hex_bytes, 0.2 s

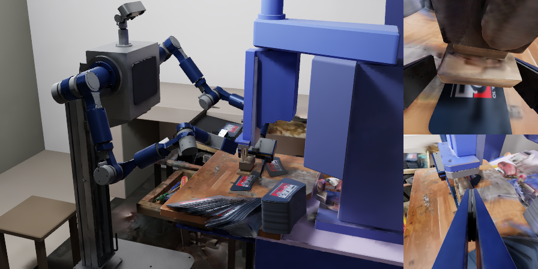R 117 659 1636, 58 50 64, 74 0 -67, 0. L 204 818 1783, -29 52 -80, -95 -5 31, 86. Camera 846, 0 34 94, 100 0 0

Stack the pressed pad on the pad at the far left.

800800800800800800FFF8198058167FB7F6806000
